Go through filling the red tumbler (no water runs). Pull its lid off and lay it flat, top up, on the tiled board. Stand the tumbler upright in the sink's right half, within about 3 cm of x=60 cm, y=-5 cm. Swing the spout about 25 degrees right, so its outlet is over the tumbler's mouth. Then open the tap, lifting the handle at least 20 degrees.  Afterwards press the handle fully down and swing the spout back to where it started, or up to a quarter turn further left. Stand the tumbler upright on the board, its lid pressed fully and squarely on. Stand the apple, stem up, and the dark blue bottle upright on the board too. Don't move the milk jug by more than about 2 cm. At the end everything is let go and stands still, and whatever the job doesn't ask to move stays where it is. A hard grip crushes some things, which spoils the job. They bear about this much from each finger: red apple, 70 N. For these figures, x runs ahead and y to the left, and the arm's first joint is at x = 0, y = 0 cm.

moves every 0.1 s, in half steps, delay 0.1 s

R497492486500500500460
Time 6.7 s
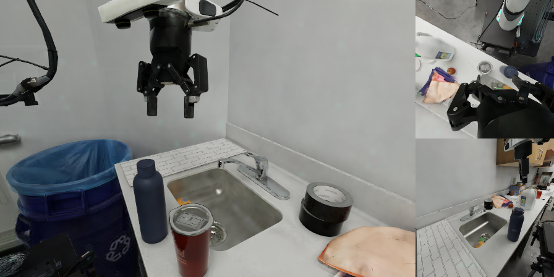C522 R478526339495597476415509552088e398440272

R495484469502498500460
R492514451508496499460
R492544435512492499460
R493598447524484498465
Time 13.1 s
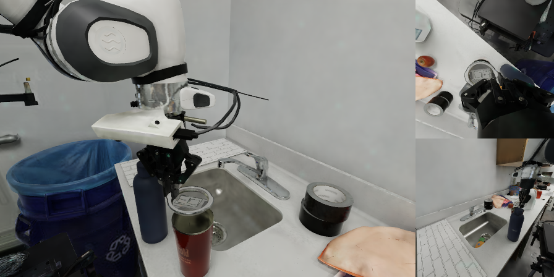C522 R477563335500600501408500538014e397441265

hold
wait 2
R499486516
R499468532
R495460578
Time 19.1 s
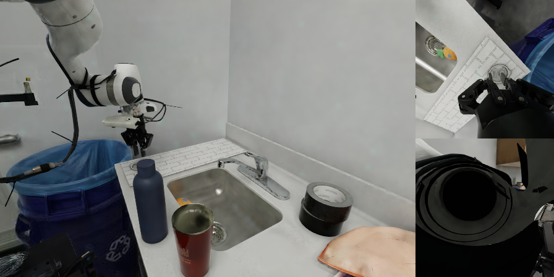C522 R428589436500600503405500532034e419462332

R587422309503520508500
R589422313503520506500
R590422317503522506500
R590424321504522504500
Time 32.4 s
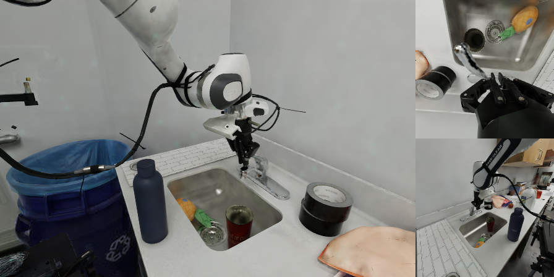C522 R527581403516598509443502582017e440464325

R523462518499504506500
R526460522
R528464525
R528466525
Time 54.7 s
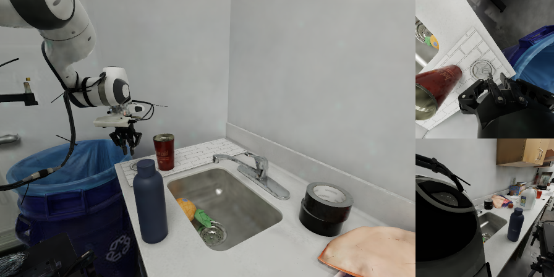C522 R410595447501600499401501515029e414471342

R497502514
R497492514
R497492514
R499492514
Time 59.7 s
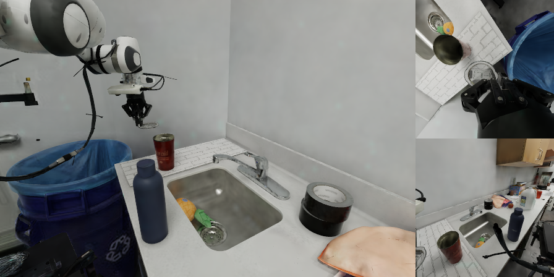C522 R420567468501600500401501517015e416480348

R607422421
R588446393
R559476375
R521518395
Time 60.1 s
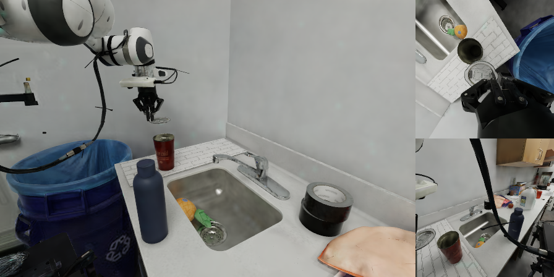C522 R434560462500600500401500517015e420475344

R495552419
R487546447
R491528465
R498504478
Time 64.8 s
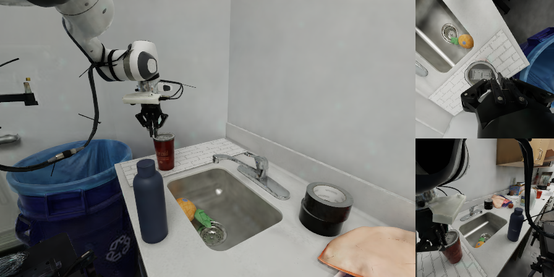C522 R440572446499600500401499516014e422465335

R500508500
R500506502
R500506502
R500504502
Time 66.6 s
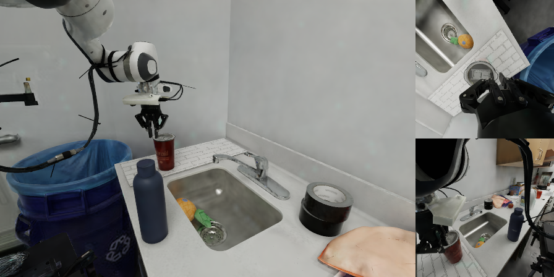C522 R439573446499600500401499516026e422465335

R504468498
R504450498
R506442499
R507438495
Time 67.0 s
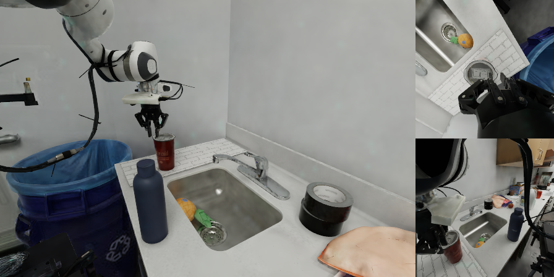C522 R439572447500600500401500516029e422465335

R525448486500500500540
R544460480500500500540
R558474475498500500540
R567486474498498500534
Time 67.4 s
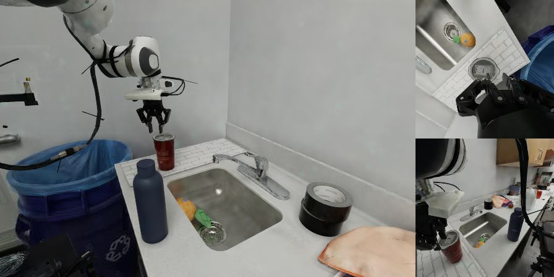C522 R443569448500600501401500517046e423465335

R546484478498498502525
R523484484500498502515
R505482488500496502506
R497480492
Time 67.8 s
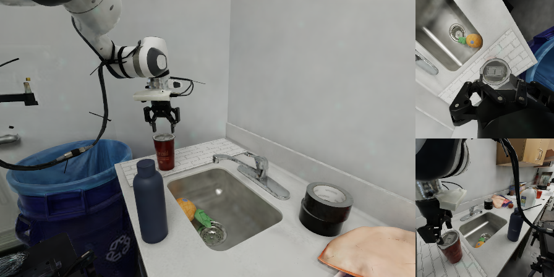C522 R451570446501600500402501518076e425465334

R497480492
R497480492
R497480492
R497482492
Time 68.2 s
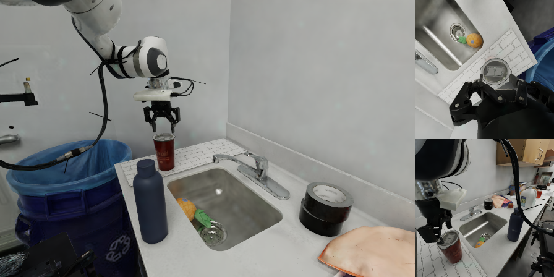C522 R451569446501600500401501516076e425465334

R497484492
R497490492
R497498494
R497502494
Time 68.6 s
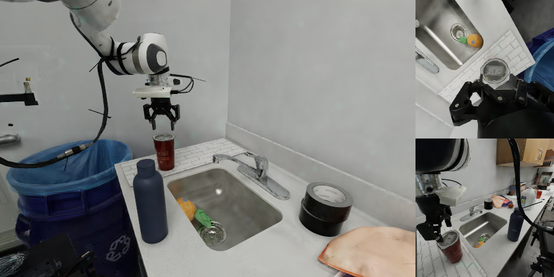C522 R450567445501600500401501516076e425464333

R496506496
R498504498
hold
hold
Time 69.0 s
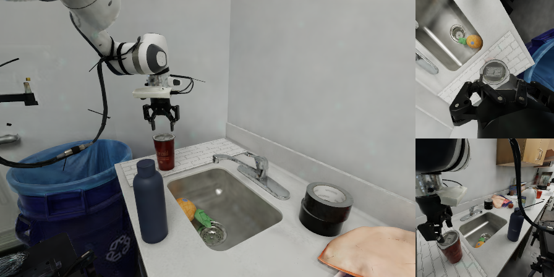C522 R450567445500600500401500516076e425464333

hold
R500516502
R502532502
R502540502
R503542506
R505538510
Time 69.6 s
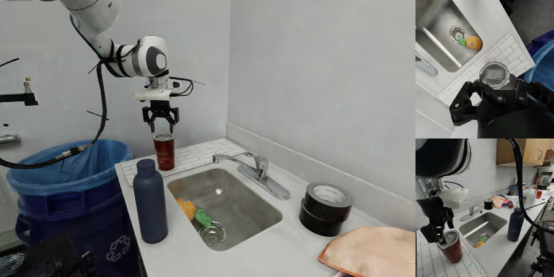C522 R449570443500600499401500516076e425464333

R507532515
R507526517
R507524517
R507522517
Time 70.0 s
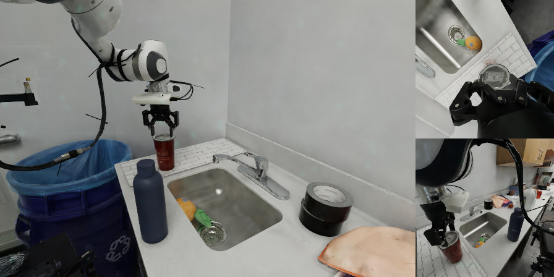C522 R449573443499600499401499516076e425464333

R507524517
R507522517
R509520517
R509516517
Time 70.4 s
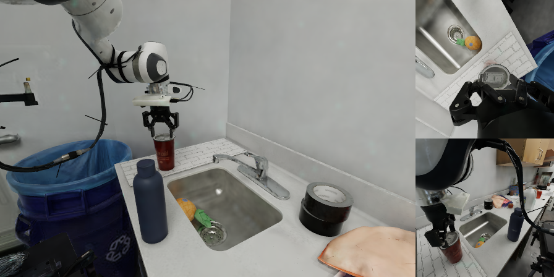C522 R449574443499600499401499516076e425465334

R509516517
R509502517
R509488517
R507462515
R507438515
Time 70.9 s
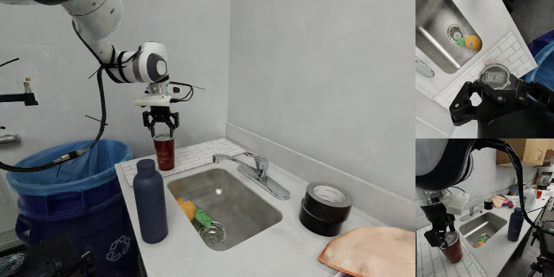C522 R449573443499600500401499516076e425464333

R505442510
R504458504
R500478500
R500492500
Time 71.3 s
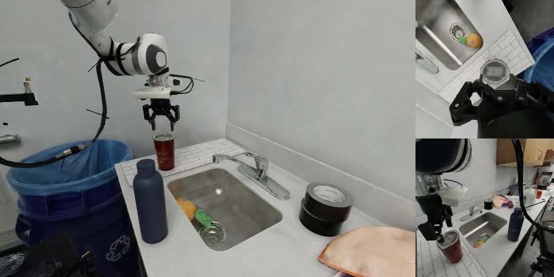C522 R450567445500600502401500516076e425463332

R498496500
R498496500
R500496502
R500496504
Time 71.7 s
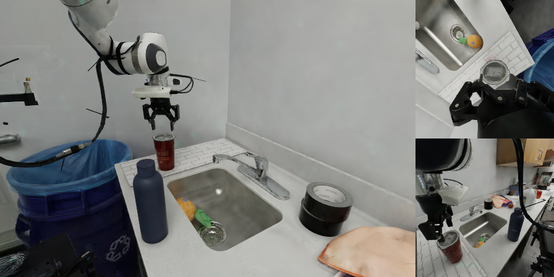C522 R450566444500600501401500516076e425463332

R499498506
R499500506
R500502504
R500504504
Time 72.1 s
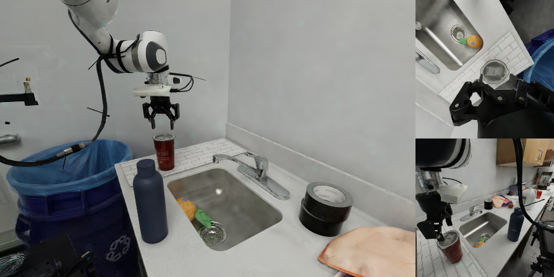C522 R450565444500600500401500516076e425463332

R500506504
R500504504
hold
hold
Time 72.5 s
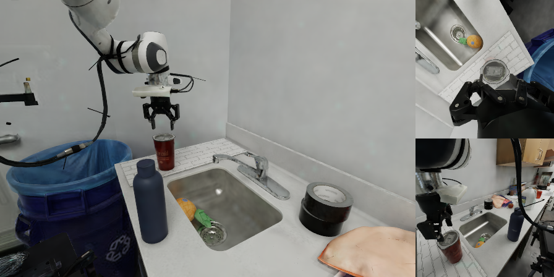C522 R450566445500600500401500516076e425463332

hold
hold
hold
R516498477500500500512
R532498455500500500512
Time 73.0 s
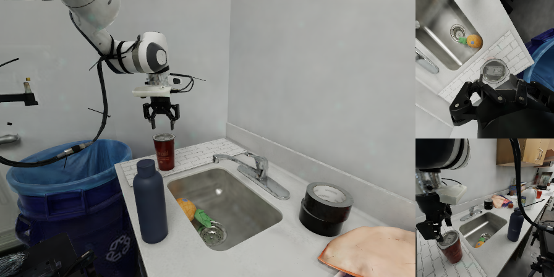C522 R450566445500600500401500516078e425463332

R562500413500500500510
R587500373
R604500343502508498500
R610500325504514498500
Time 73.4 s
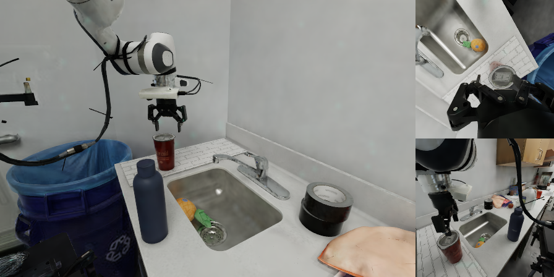C522 R461567434499600498401499517088e427460327

R606502317504534496500
R603504314504550496500
R598506316504568496500
R596508320504584496500
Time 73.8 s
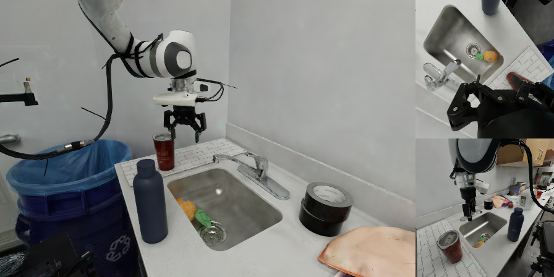C522 R478568413498600498406499533088e428453317

R594510322505594494500
R594510326503600494500
R593510328503602494500
R593510332505604494500
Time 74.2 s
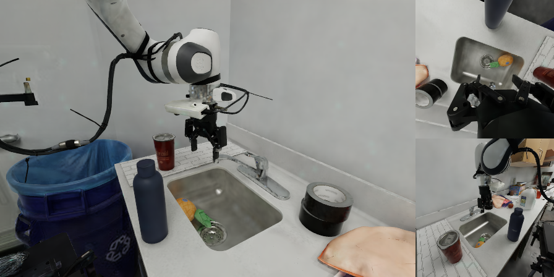C522 R495571389499600498430501571088e429449308

R593510333505598494500
R593512333504594496500
R593512333504578496500
R593512335504564496500
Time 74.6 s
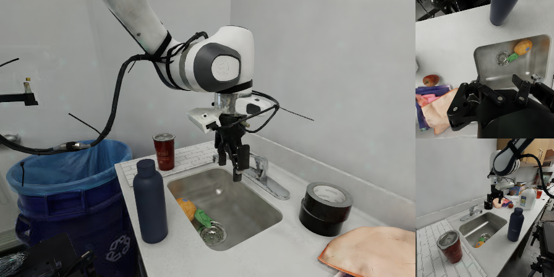C522 R512572364499600498470502595088e431447302

R593514337505542494500
R592516339502524496500
R594522344502512496500
R598528344502504496500
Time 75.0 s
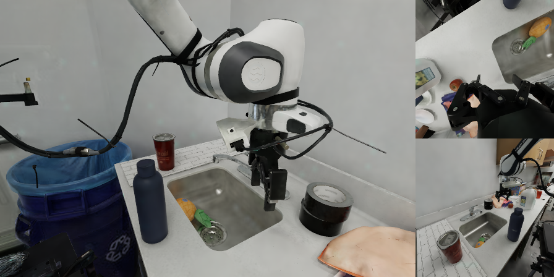C522 R528573340499600499492501600088e435448297

R608534347
R614540347
R613548355
R611556361
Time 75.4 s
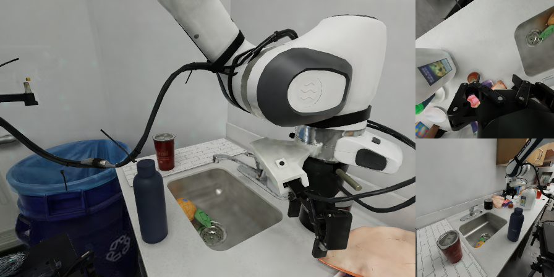C522 R542577316499600500493500600088e442450295

R590566391
R571572418
R546556454
R530536479
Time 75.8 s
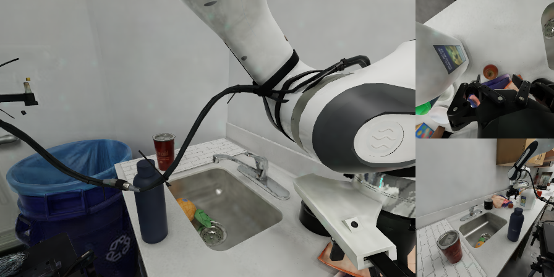C522 R554586299499600500493500600088e453457294

R519516492
R512504495
R508500495
R505500494
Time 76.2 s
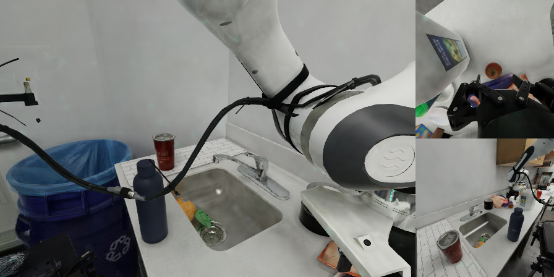C522 R556588299499600499493501600088e456459295

R503502494
R501502494
R497504494
R494504495
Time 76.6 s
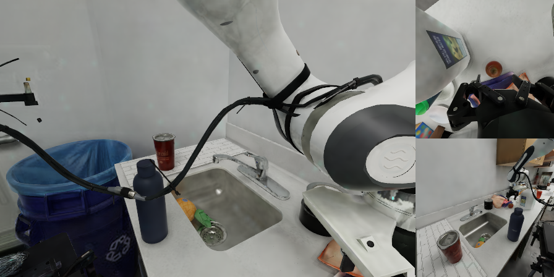C522 R557588298500600499493501600088e456459294

R494504499
R496502502
R496500504
R498498502
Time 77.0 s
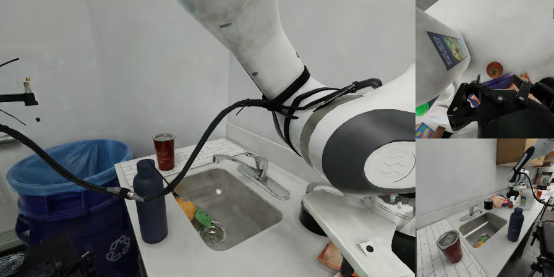C522 R557588298500600499493501600088e456459294

hold
R498496500
R498496500
R498496500
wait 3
R500532504
R501568506
R503592506
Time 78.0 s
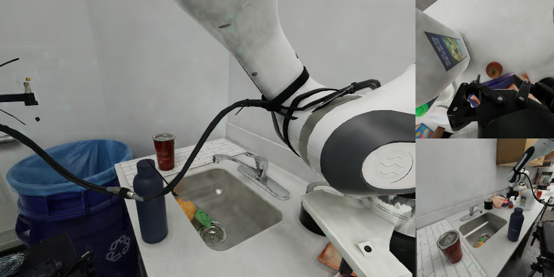C522 R556589298501600500493500600088e456460294

R506606505
R510592501
R510572499
R514540497
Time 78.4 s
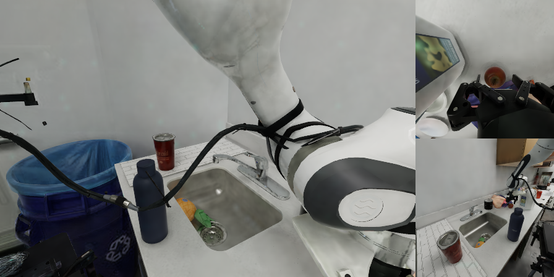C522 R555602299500600500493500600088e461464296

R516516497
R518504500500500500460
R518502502500500500460
R514504501500498500460
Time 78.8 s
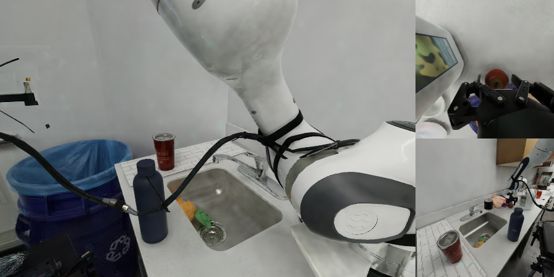C522 R555604299501600500493500600080e462466296

R512506501500498500460
R512506501500498502460
R510508501500500502460
R510484503500500502460
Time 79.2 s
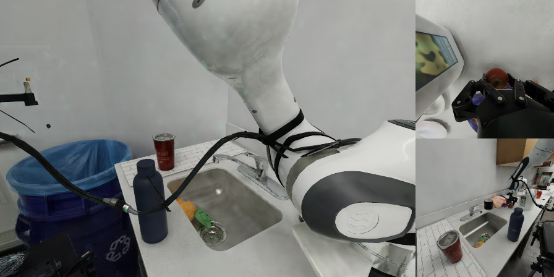C522 R556604299501600500493500600063e462465296

R506460505500500502460
R477436528
R449416550
R406414582
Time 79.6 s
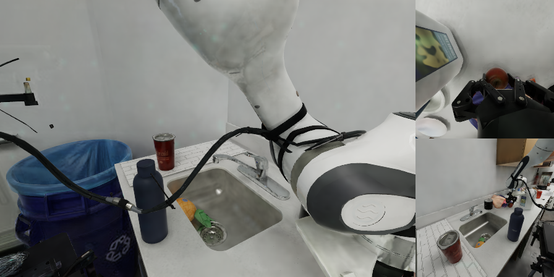C522 R557601301501600501493499600063e460464296

R370420605496500502490
R345436615494498503490
R333450614494496501490
R334460610494496501490
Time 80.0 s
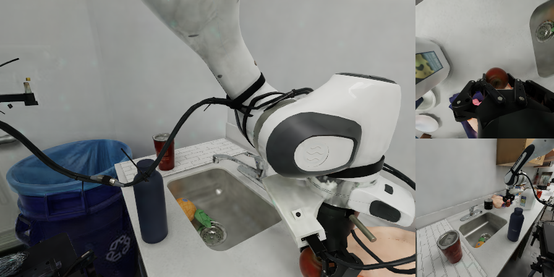C522 R544591319500600502491498600063e450456298

R338466604496494500490
R344472605496494498490
R348476605496492496490
R348478605497492494490
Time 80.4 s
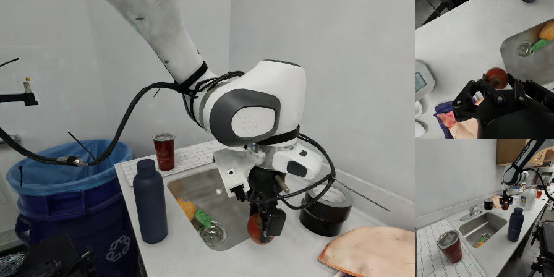C522 R522588338498600501486499599063e438450300

R350480607497490494490
R350480605499490494490
R354480604498490496490
R356482604498490496490
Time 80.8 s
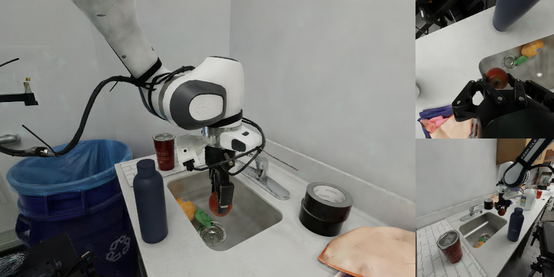C522 R500586358498600501479499598063e429446301

R361484602499490494490
R361484602497490494490
R362486604497490494490
R364488605496490496490
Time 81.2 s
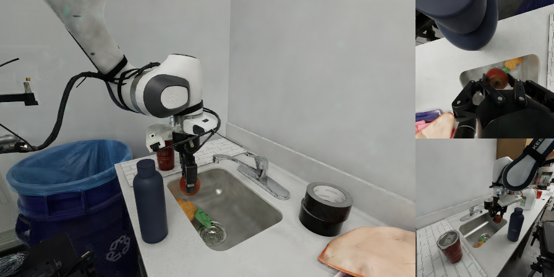C522 R478585376498600501473498596063e423445303

R370488609496490496490
R376488614496490496490
R377494616494490495490
R379500620494492495490
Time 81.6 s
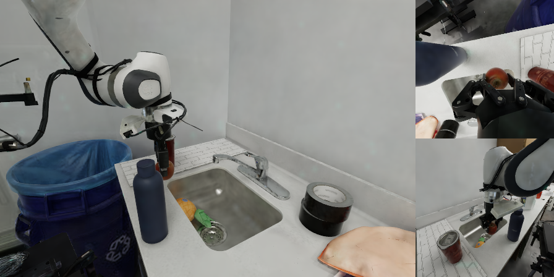C522 R457583394499600503466497594063e418446307

R381504624492492495490
R386508629492494495490
R390510633492496495490
R397516642492498495490
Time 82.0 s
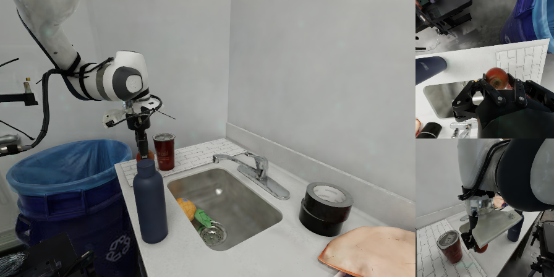C522 R436581413499600503460497592063e416450315

R403520648492498495490
R424532660492500495490
R441544667494502495490
R477570647495504493490
